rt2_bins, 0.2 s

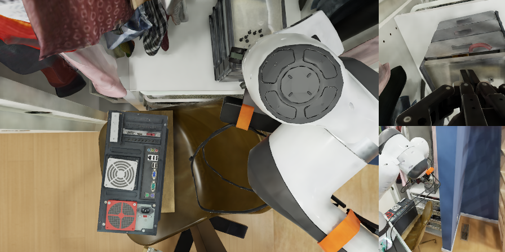R 582 195 179, 38 -9 -92, -17 97 -17, 6. Camera 372 317 731, 5 -7 -100, 37 -93 8

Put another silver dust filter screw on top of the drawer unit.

0 128 128 128 128 129 128 254
